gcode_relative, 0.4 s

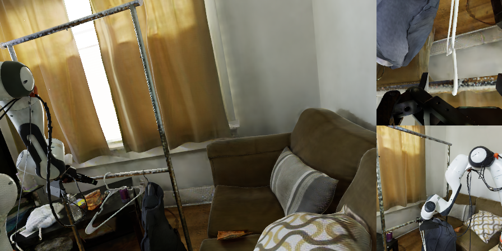R 551 297 420, 70 -12 -71, 17 99 0, 84. Camera -173 -681 858, 86 45 -23, 40 -89 -21

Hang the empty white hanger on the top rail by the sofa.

G91 G1 X30.1 Y-4.8 Z-45.8 A0.2 B0.3 C0.0 S60.2
